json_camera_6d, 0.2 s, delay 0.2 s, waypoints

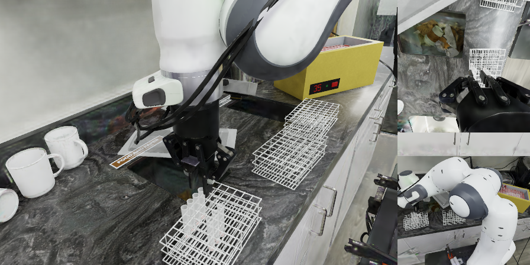R 4 92 488, 6 87 49, 82 24 -52, 27. Camera 414, -7 -87 -49
{"arm": {"position": [0.004, 0.092, 0.488], "rotation": [0.568, -0.438, 0.697, 0.821, 0.237, -0.519], "gripper": 0.027}}

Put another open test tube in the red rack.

{"arm": {"position": [0.005, 0.113, 0.501], "rotation": [0.571, -0.435, 0.696, 0.819, 0.237, -0.523], "gripper": 0.027}}
